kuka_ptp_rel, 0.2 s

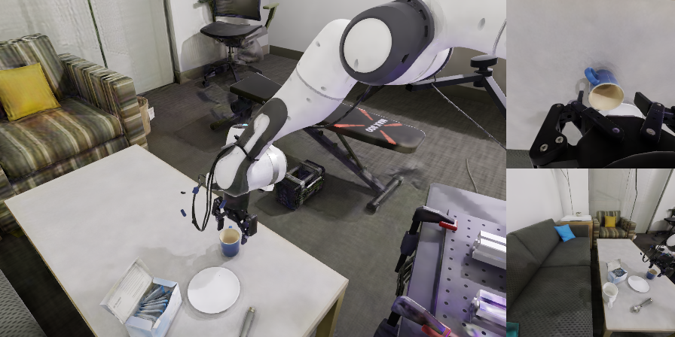R joints -19 83 12 -73 3 154 -105, 636 -65 65, 2 21 -98, -99 12 1, 88. Camera 247 462 779, 42 -70 -58, -86 -51 0

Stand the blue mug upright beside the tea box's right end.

PTP_REL {A1 0.08, A2 0.57, A3 0.00, A4 0.62, A5 -0.04, A6 -0.05, A7 0.00}
